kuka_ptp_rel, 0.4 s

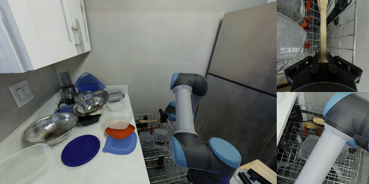R joints -201 -31 100 -173 -72 -112, 688 -36 -272, 32 21 -92, 94 1 34, 21. Camera -245 415 540, 89 -17 -42, -19 -98 1

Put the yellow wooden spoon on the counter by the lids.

PTP_REL {A1 -0.46, A2 -0.71, A3 0.12, A4 1.44, A5 1.21, A6 -0.06}
GRIP(0.0)
